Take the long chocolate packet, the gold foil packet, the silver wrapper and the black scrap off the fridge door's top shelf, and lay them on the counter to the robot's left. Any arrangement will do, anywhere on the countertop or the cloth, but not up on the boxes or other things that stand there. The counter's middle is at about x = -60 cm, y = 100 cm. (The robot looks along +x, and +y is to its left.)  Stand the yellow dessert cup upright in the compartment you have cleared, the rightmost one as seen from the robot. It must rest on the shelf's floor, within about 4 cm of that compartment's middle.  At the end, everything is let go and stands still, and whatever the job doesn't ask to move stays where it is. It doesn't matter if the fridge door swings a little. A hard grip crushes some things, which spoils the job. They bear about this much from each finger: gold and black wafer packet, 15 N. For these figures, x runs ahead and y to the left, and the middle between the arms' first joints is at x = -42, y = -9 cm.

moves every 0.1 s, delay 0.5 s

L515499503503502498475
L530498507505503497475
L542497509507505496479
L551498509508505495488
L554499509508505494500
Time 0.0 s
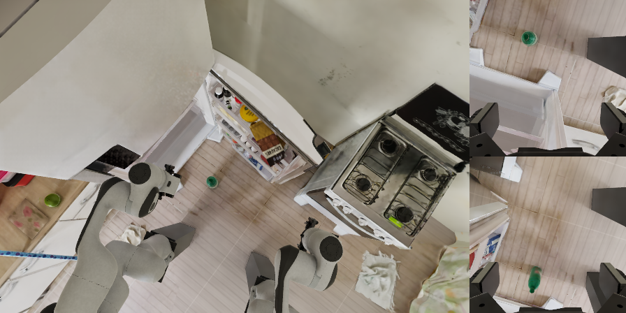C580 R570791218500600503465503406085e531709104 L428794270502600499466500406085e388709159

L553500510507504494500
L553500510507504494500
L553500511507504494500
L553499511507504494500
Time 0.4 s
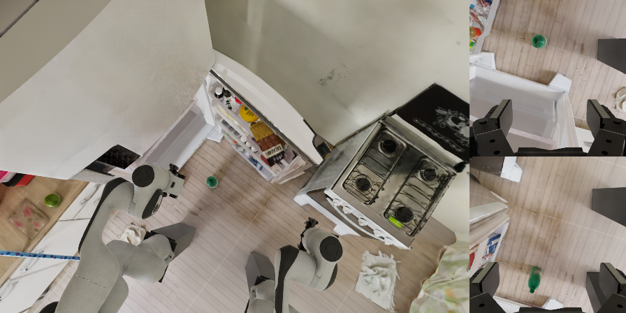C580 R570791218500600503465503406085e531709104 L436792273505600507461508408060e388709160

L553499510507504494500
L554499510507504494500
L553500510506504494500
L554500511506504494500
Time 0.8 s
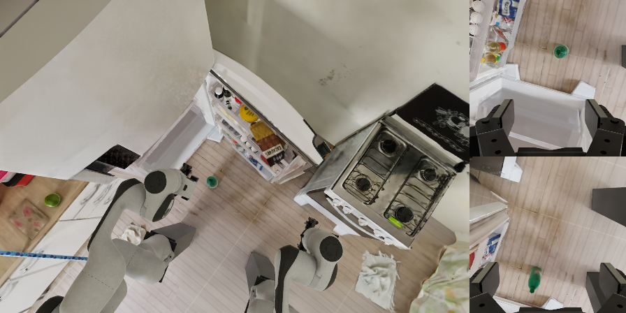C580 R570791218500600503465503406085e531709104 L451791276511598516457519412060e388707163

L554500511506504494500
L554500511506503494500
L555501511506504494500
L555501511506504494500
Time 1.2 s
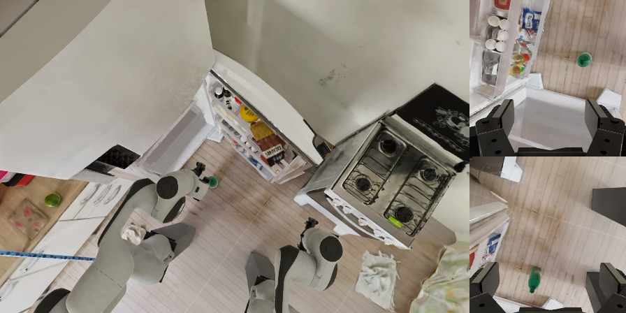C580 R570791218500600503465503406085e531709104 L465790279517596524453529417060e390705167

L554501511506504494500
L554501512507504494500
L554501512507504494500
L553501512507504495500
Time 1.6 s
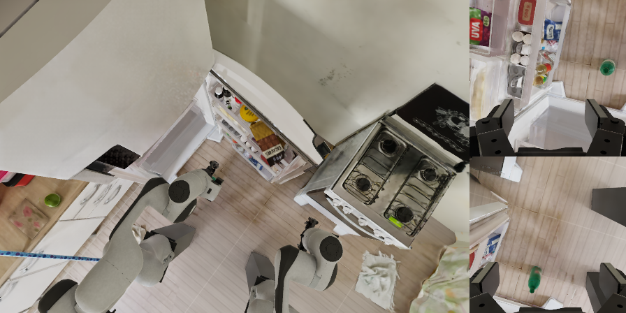C580 R570791218500600503465503406085e531709104 L479789282524592531450539422060e394703173

L553501513507504495500
L553500514508504495500
L552500516508504495500
L549501516507504495500
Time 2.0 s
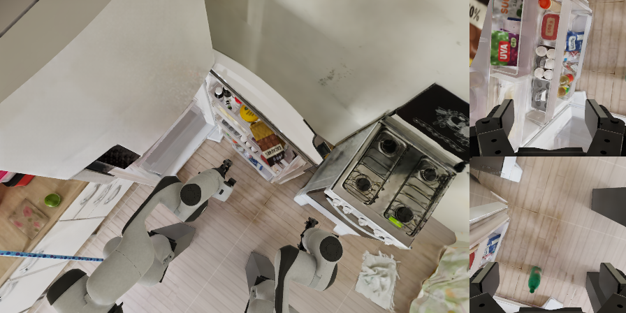C580 R570791218500600503465503406085e531709104 L494788285531588537449548428060e400702180

L543502516506503496500
L537502514505503496500
L531502512504502497500
L526502510503502497500
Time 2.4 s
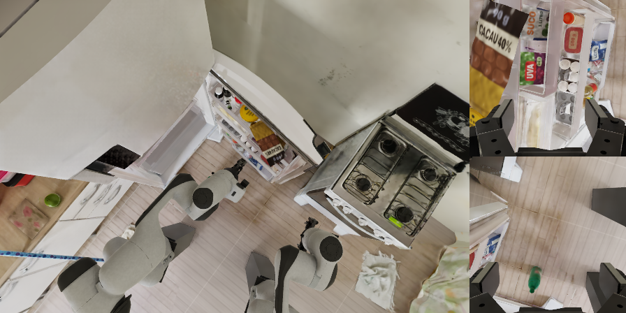C580 R570791218500600503465503406085e531709104 L509786287537582542448557436060e406701187

L522501509503501497500
L516501507502500497500
L514502506
L513502505501500498500
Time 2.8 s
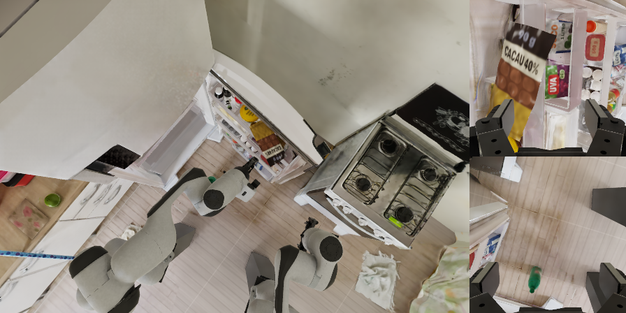C580 R570791218500600503465503406085e531709104 L520786290542578546447562442060e411701194

L513502505
L514502505501501498500
L514502505
L511503505
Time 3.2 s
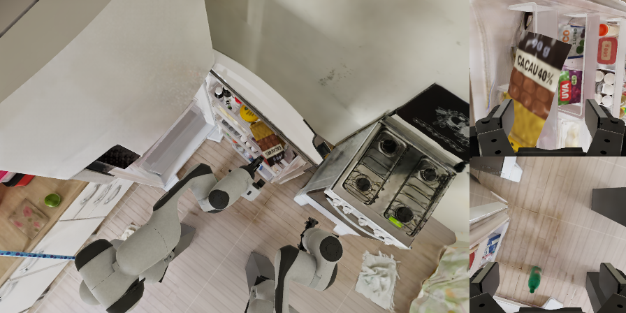C580 R570791218500600503465503406085e531709104 L524786292544576548448565444060e413702198

L508503504
L506503504
L504503503
L504503503
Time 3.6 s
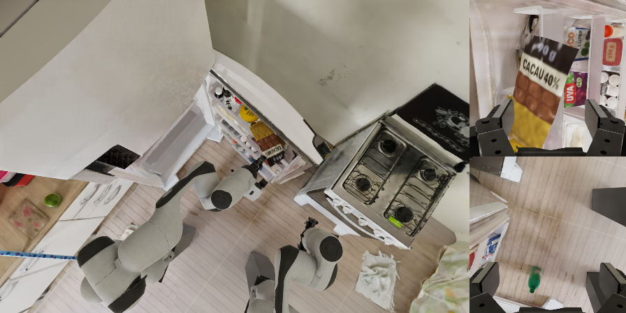C580 R570791218500600503465503406085e531709104 L527785292544575548448566446060e414702200

L503503502
L503502502
L502502501
hold
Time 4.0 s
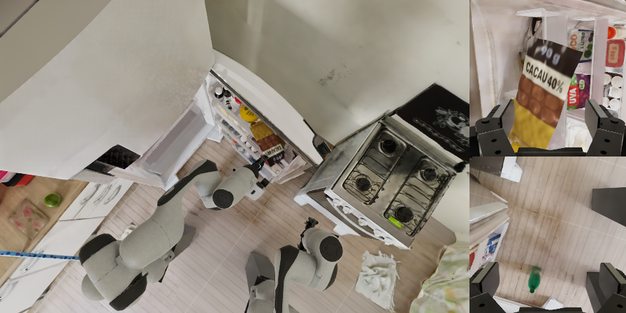C580 R570791218500600503465503406085e531709104 L528785293545575548448566446060e415703201

hold
hold
hold
hold
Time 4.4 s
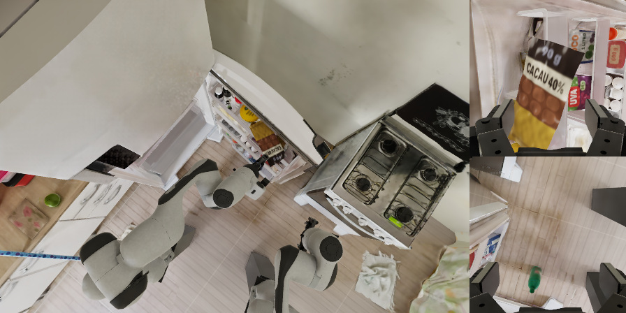C580 R570791218500600503465503406085e531709104 L529786293545575548448566446060e415703202

L499501502504499498500
L498506501507498495500
L499507501508498494500
L499510500507497493500
L497511501506498493500
L499509501506497493500
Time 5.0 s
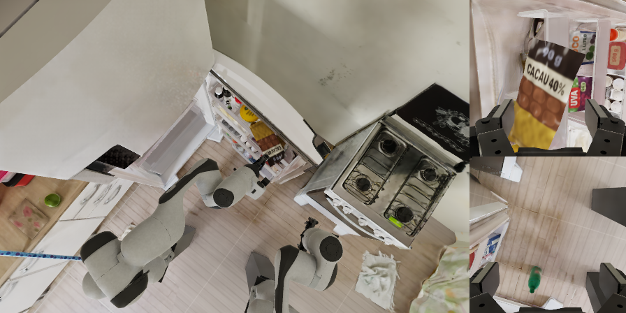C580 R570791218500600503465503406085e531709104 L529786294546574549449567446060e415703203

L499508505508497491500
L500508504508496491500
L502505507510496489500
L502508509515494487500
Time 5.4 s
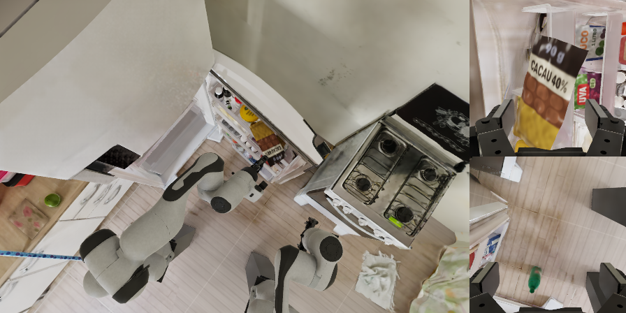C580 R570791218500600503465503406085e531709104 L528789293548567556453574452060e415703206

L503509509519493484500
L504512505521493482500
L502516500521493481500
L497519497522493482500
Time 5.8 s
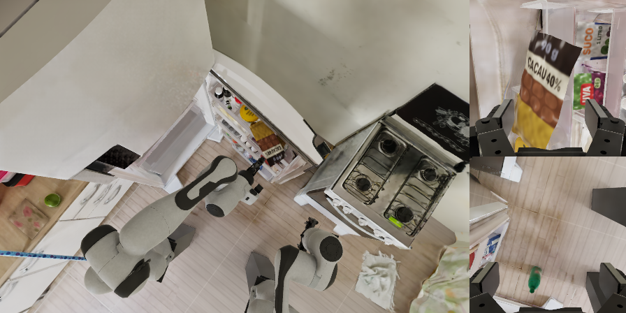C580 R570791218500600503465503406085e531709104 L525793293552559561459580457060e416704208

L493520498522493482500
L493519501520493484500
L495518504518494487500
L497512504513496491500
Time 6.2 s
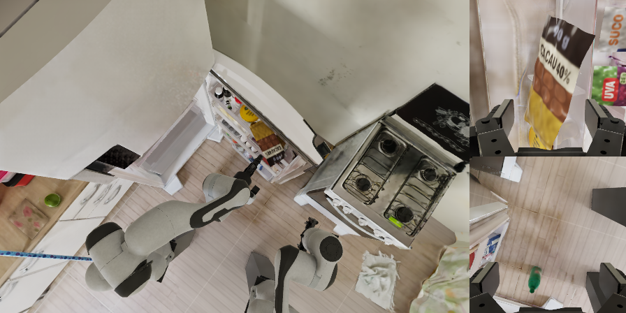C580 R570791218500600503465503406085e531709104 L526797297555538574475593471060e418705210

L500507507508497495500
L501503508505498498500
L502498509504498499500
L503497511504498499500
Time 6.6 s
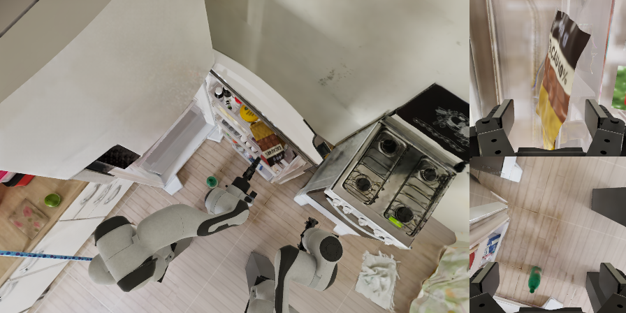C580 R570791218500600503465503406085e531709104 L525803298554513583493599489060e421707215

L504498512504498499500
L504500512504498500500
L503501512504498500500
L502501509504498501500
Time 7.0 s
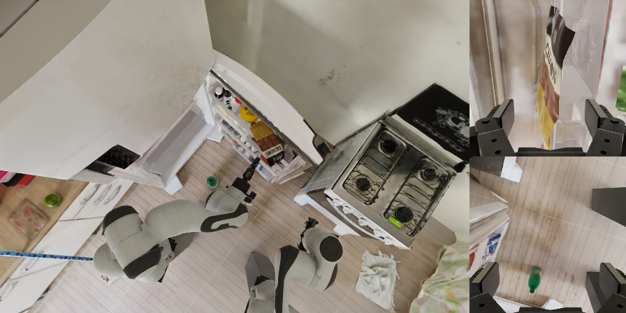C580 R570791218500600503465503406085e531709104 L526807299554507584497600493060e424709221

L501500507504499501500
L500499504504499501500
L499498503504499501500
L499497503504498501500
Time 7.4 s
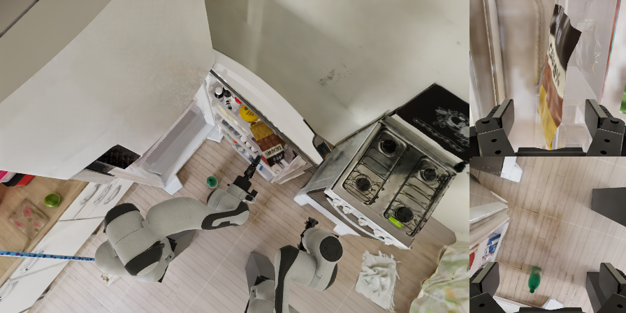C580 R570791218500600503465503406085e531709104 L527806302554506584499600494060e424710223

L498497503504498501500
L499498502503498501500
hold
hold
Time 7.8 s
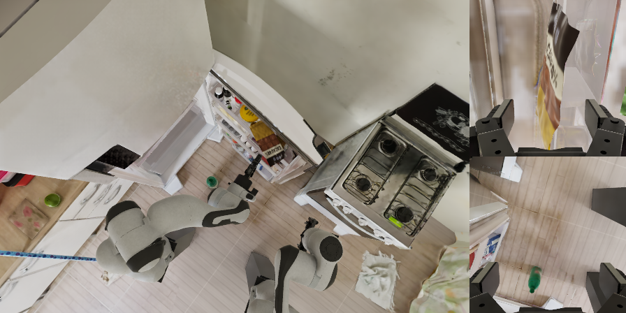C580 R570791218500600503465503406085e531709104 L528807303554506584499600494060e425711224

hold
hold
L498500501
hold
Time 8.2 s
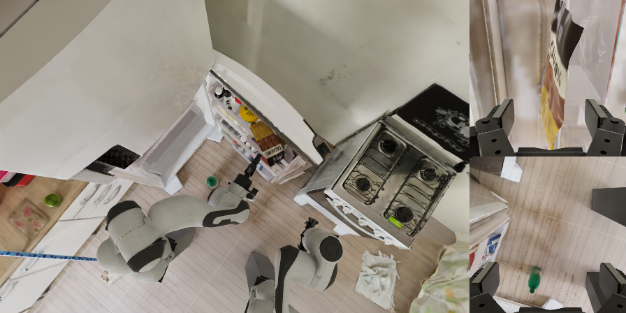C580 R570791218500600503465503406085e531709104 L528806303553503585499600497060e425711225

hold
hold
hold
hold
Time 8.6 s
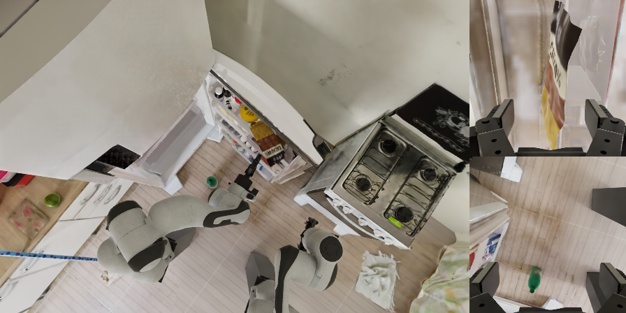C580 R570791218500600503465503406085e531709104 L528806303553503585498600498060e425712225

L504499506
L508499513
L511500516
L512503518
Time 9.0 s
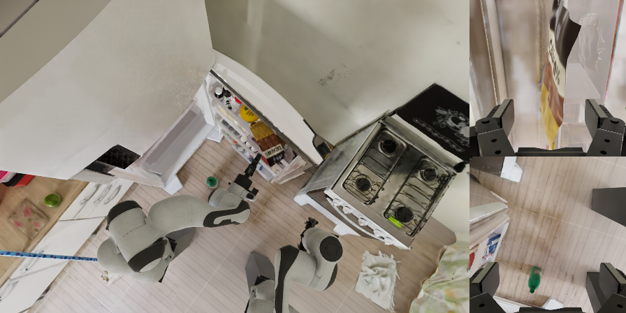C580 R570791218500600503465503406085e531709104 L527806304552503585498600497060e425712225

L513505517
L513506515
L511506510498503502500
L509506505498503502500
L507505502499504502460
L505504501499504501460
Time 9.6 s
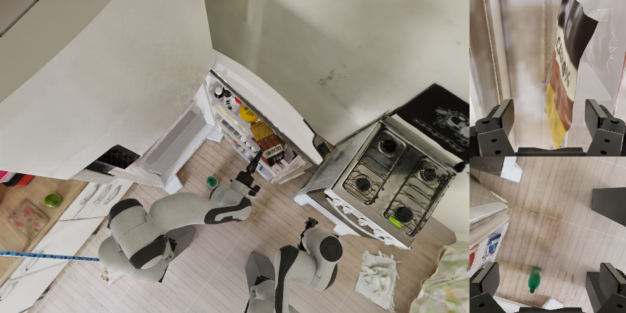C580 R570791218500600503465503406085e531709104 L529805308551502586499600498060e426713227

L505503500499504501460
L505503500499504501463
L504502500499503501472
L502501501499502500481
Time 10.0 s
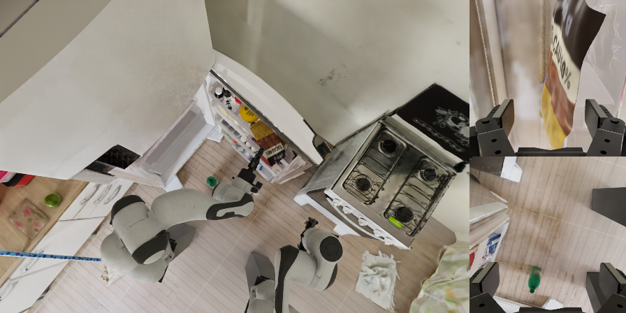C580 R570791218500600503465503406085e531709104 L531805311550502587499600498056e427714229

L501501501499501499490
hold
hold
hold
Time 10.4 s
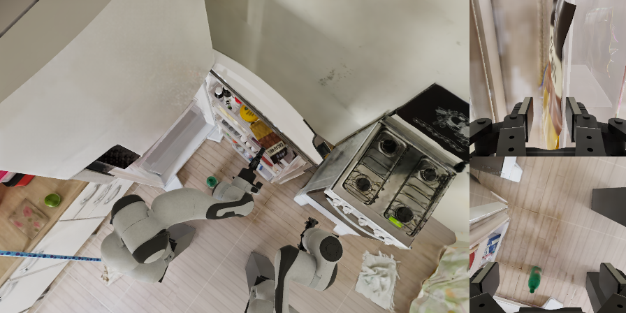C580 R570791218500600503465503406085e531709104 L532806311552503585497600498020e427715230

hold
hold
hold
hold
